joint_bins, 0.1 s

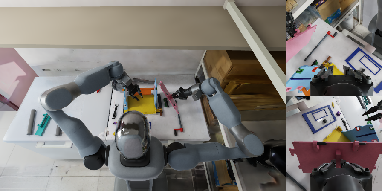R joints 82 8 -97 105 31 32 -68, 428 -237 273, 24 64 -73, 51 56 66, 12. L joints 89 67 -68 -96 -74 -18 63, 391 -16 299, -13 -48 -87, -67 68 -28, 28. Camera -174 -43 1177, 56 1 -83, 1 -100 -1

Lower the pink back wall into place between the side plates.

129 128 128 128 139 127 123 0 129 131 122 129 130 131 130 69
